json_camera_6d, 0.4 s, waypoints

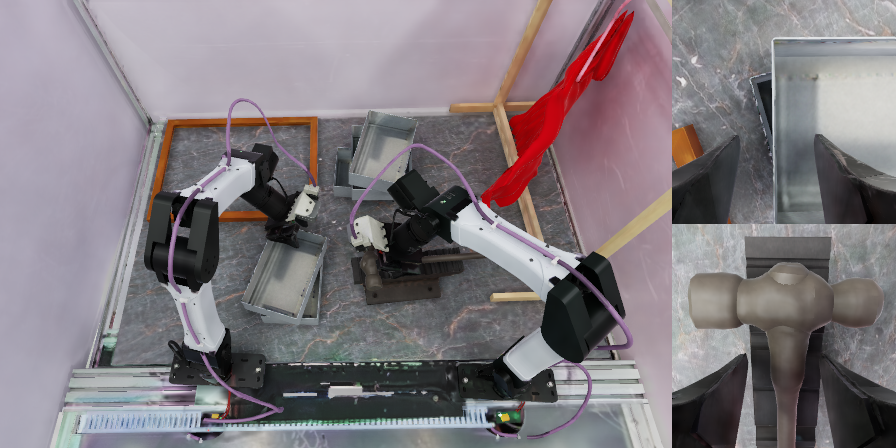R 116 82 937, -50 47 73, -11 -87 48, 55. L -83 22 1031, 68 53 50, -31 83 -46, 55. Camera 998, -2 -48 -88
{"right": {"position": [0.116, 0.082, 0.937], "rotation": [-0.858, -0.159, -0.489, -0.112, -0.870, 0.481], "gripper": 0.055}, "left": {"position": [-0.083, 0.022, 1.031], "rotation": [0.662, -0.162, -0.732, -0.309, 0.830, -0.464], "gripper": 0.055}}

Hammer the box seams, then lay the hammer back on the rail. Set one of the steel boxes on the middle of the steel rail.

{"right": {"position": [0.117, 0.079, 0.939], "rotation": [-0.859, -0.164, -0.485, -0.102, -0.873, 0.476], "gripper": 0.055}, "left": {"position": [-0.082, 0.019, 1.030], "rotation": [0.659, -0.156, -0.736, -0.311, 0.835, -0.455], "gripper": 0.055}}
